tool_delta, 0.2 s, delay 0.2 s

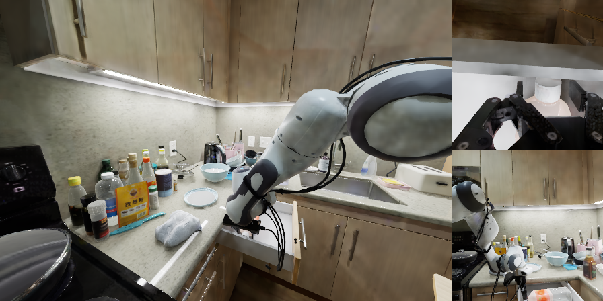R 103 518 571, 12 98 14, -93 6 36, 62. Camera 434, 1 21 98, 100 -3 0

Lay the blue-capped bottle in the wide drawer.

R461483420494506513501
